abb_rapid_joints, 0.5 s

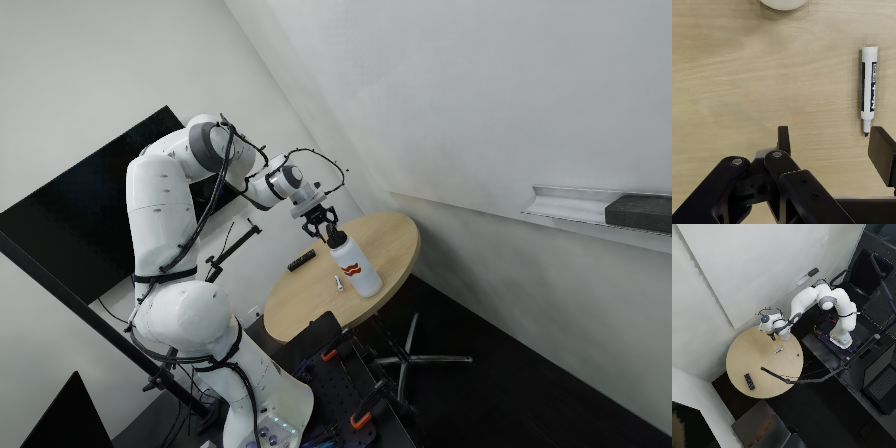R joints 37 34 20 -104 -17 129 -12, 364 507 186, -3 -10 -99, -97 23 0, 54. Camera 246 -612 647, 13 92 -36, 78 -32 -53
MoveAbsJ [36.5,33.8,20.5,-103.6,-16.8,129.3,-12.0], vmax, fine, tool0;
g_MoveTo 54.3;

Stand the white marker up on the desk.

MoveAbsJ [43.9,42.8,19.2,-97.5,-20.3,126.5,-6.6], vmax, fine, tool0;
g_MoveTo 60.5;
